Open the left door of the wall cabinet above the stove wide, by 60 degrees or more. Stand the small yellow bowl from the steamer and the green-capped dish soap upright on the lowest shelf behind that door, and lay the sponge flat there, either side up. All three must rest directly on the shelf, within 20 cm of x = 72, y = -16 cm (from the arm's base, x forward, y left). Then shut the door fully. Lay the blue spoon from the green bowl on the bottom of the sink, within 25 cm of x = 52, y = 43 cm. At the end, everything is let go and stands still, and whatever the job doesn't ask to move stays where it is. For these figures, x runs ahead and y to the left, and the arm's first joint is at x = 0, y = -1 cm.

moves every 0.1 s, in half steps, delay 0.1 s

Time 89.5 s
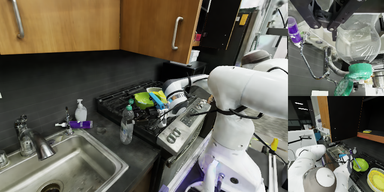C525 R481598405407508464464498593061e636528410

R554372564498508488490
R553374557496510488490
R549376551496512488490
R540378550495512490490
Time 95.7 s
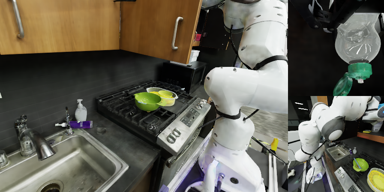C525 R447470506405511529529504596061e584469404

R495500524508506501490
R496500522508504501490
R494498521508504501490
R495498519508502501490
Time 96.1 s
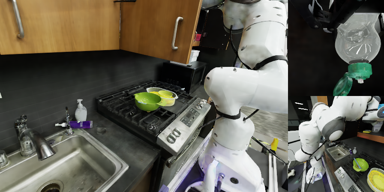C525 R447470507405511530530503595061e584469404

R496498516
R498498510504502501527
R500498504502502501527
R502498501501500498527
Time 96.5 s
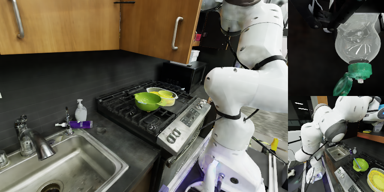C525 R446470509405510531531500595064e583471406

R501500496501500498521
R501500496499500497512
R500502496
R500502496
